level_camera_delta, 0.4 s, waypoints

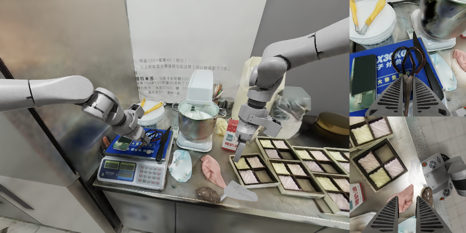R 268 494 397, -6 99 -10, -48 -12 -87, 45. L -147 508 497, 21 89 42, 91 -1 -42, 22. Base. Camera 685, 0 58 81, 100 0 0

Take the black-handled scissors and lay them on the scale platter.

R500500500500500500501 L476520514500486499478 B500500500
